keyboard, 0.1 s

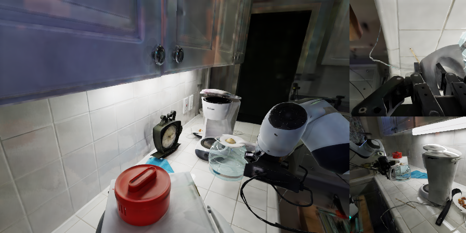R 336 390 543, 26 80 55, -90 -1 44, 21. Camera 523, 1 34 94, 100 -3 0

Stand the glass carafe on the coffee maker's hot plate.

> a11 w22 e1 x21
